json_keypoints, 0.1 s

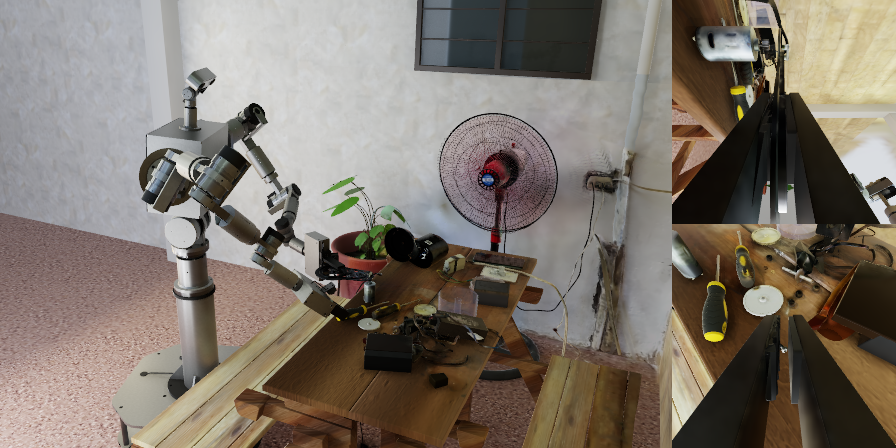R 471 -384 84, 66 37 -66, 50 -87 1, 6. L 434 -114 95, 67 -74 0, 0 0 100, 6. Camera 617 -1835 875, -10 93 -34, 99 11 0
{"right": {"points": [392.0, -428.5, 162.7, 464.2, -372.6, 83.8, 477.3, -395.6, 83.9]}, "left": {"points": [353.7, -25.1, 94.5, 434.5, -113.8, 107.8, 434.4, -113.9, 81.3]}}

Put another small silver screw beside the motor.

{"right": {"points": [373.9, -431.9, 147.2, 447.4, -379.0, 67.6, 458.9, -400.4, 67.6]}, "left": {"points": [353.7, -25.0, 94.5, 434.5, -113.8, 104.7, 434.4, -113.8, 84.2]}}
